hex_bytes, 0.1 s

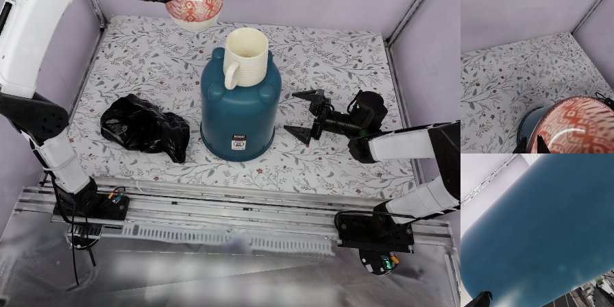R 181 616 415, -94 10 34, -12 81 -57, 94. L -105 371 555, 60 61 52, 78 -31 -55, 9. Camera 768, 1 91 42, 100 -2 0

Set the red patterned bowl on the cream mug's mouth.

80080080080080080000980188A7DA7F981B7F7FFF
